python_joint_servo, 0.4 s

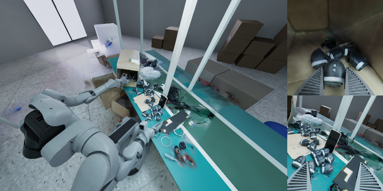R joints -156 5 4 -166 -21 -23 16, 356 -255 186, 92 1 -40, 14 -94 31, 119. L joints 51 22 23 -65 -35 33 26, 820 352 61, 83 25 -50, 20 -97 -15, 54. Camera -2 -358 871, 59 33 -73, 50 -87 1
right.servo_j([-2.729, 0.090, 0.077, -2.903, -0.374, -0.406, 0.285])
right.gripper.move(0.119)
left.servo_j([0.882, 0.376, 0.403, -1.133, -0.606, 0.572, 0.448])
left.gripper.move(0.054)

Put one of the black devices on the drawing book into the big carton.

left.servo_j([0.804, 0.358, 0.424, -0.989, -0.583, 0.514, 0.388])
left.gripper.move(0.050)
